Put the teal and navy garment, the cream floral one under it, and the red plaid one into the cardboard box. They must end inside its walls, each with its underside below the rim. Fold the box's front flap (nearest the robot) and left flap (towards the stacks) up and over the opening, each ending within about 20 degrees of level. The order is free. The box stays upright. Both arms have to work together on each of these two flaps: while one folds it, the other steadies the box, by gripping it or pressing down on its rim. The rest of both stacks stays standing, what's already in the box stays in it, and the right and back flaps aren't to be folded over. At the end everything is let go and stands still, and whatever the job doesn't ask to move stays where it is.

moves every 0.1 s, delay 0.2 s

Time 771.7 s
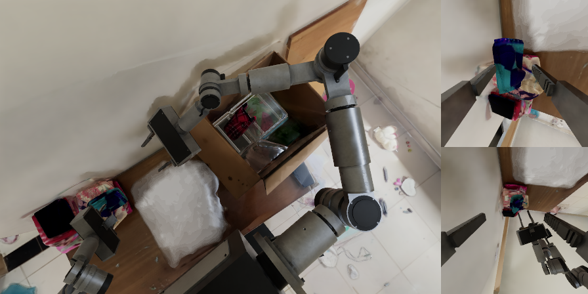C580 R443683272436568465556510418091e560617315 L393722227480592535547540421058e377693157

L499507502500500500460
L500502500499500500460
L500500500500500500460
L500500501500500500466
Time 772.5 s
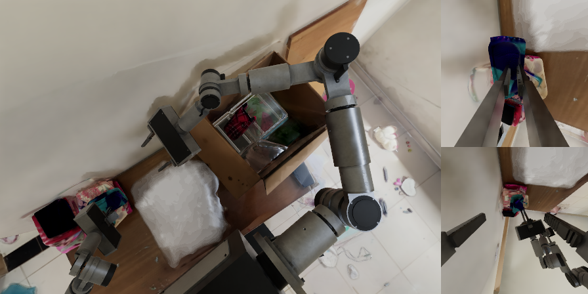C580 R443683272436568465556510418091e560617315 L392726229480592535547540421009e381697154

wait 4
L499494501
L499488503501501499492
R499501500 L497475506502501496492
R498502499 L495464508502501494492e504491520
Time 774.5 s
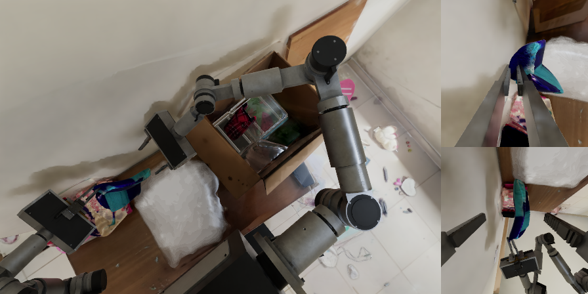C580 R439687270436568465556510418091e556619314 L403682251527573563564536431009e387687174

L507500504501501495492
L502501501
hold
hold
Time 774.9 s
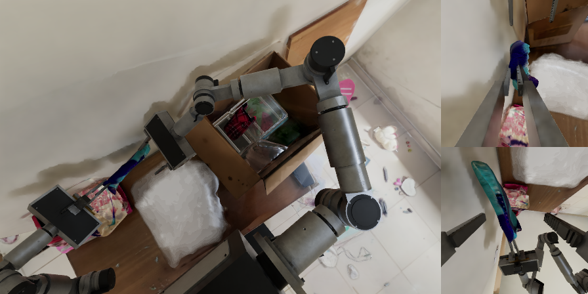C580 R438687270436568465556510418091e555619314 L408682253537568563567528431009e391690174

hold
hold
hold
hold
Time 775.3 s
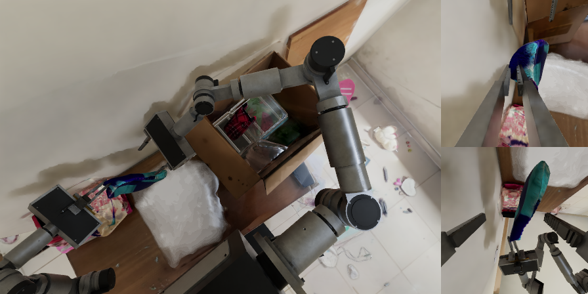C580 R438687270436568465556510418091e555619314 L409682253537568563566528431009e391690174

hold
hold
hold
hold
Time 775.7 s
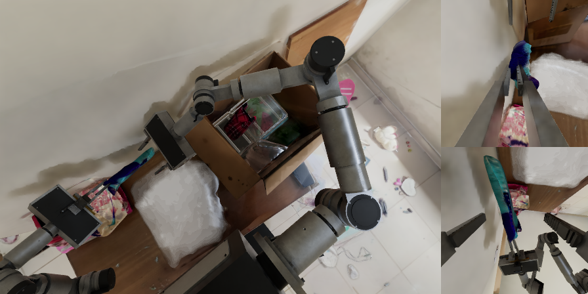C580 R438687270436568465556510418091e555619314 L409682254537568563566528431009e391690174

hold
hold
hold
hold
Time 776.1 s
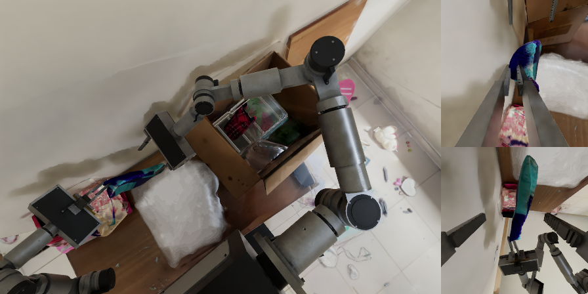C580 R438687270436568465556510418091e555619314 L409682254537568563567528431009e391690174

hold
hold
hold
hold
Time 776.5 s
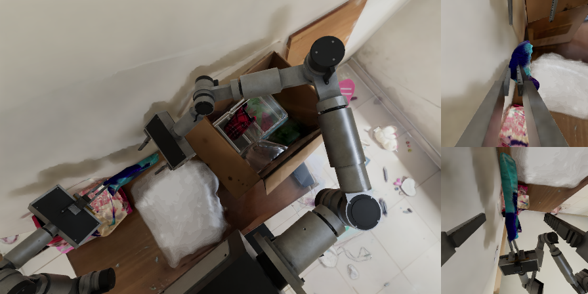C580 R438687270436568465556510418091e555619314 L409682254537568563567528431009e391690174

hold
hold
hold
hold
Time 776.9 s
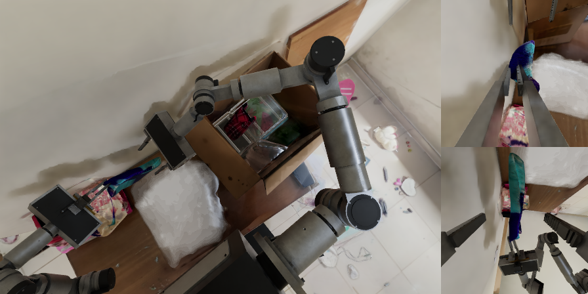C580 R438687270436568465556510418091e555619314 L409682254537568563567528431009e391690174

hold
hold
hold
hold
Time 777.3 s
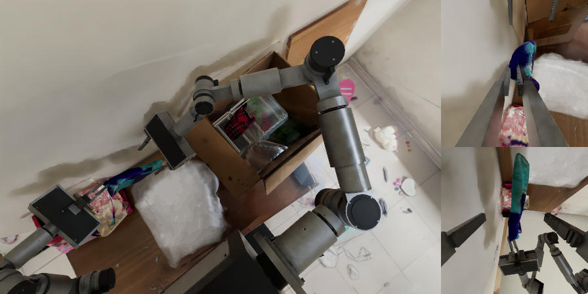C580 R438687270436568465556510418091e555619314 L409682254537568563567528431009e391690174

hold
hold
hold
hold
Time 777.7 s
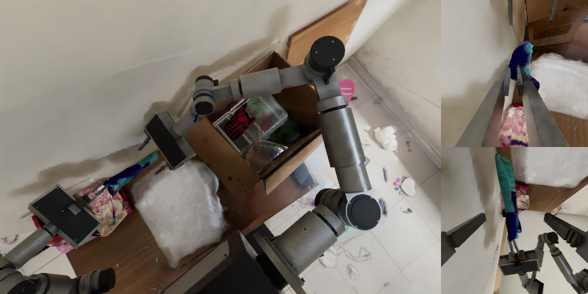C580 R438687270436568465556510418091e555619314 L409682254537568563567528431009e391690174

hold
hold
hold
hold
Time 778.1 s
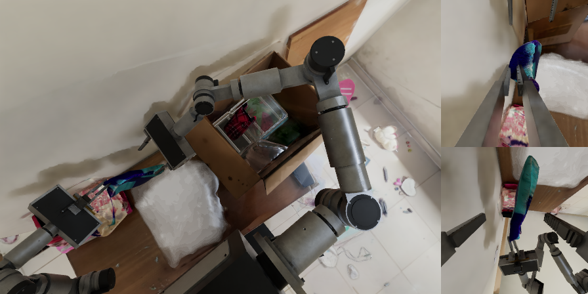C580 R438687270436568465556510418091e555619314 L409682254537568563567528431009e391690174

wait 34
R496504497
R493508495
R487514491
R482519488
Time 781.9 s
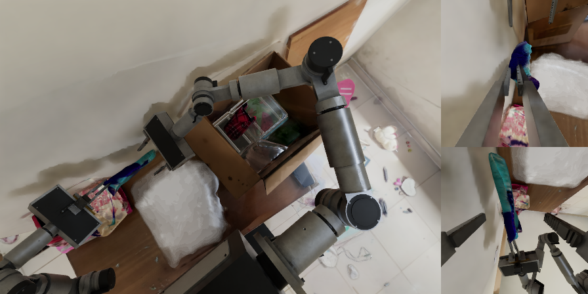C580 R438688270436568465556510418091e554620314 L409682254537568563567528431009e391690174

R482520488
R484518489
R487514491
R490511494
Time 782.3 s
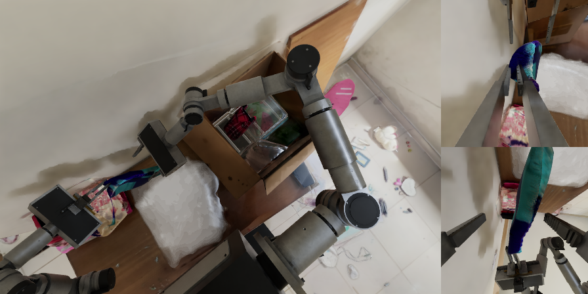C580 R430696265436568465556510418091e546624313 L409682254537568563567528431009e391690174

R496506497500500500460
R499501499500500500460
R500500500500500500460
R500500499500500500460
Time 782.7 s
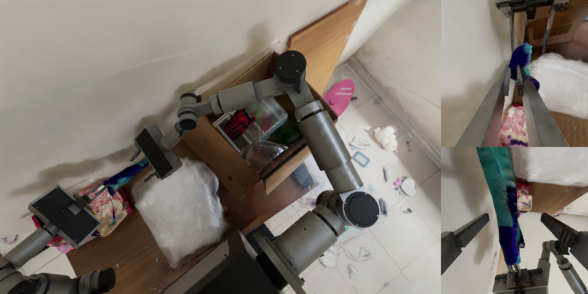C580 R427700264436568465556510418074e541626311 L408682254537568563567528431009e391690174

R500500499500500500460
R500500500500500500460
R500500500500500500470
R500500500500500500471
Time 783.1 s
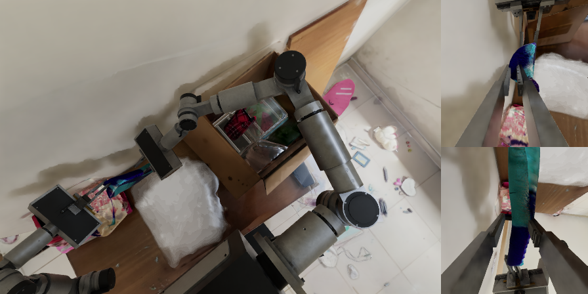C580 R426700263435568465556510418031e541626311 L408682254537568563567528431009e391690174

R500500500500500500471
hold
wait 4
L500500500500500500517
L500500500500500500517
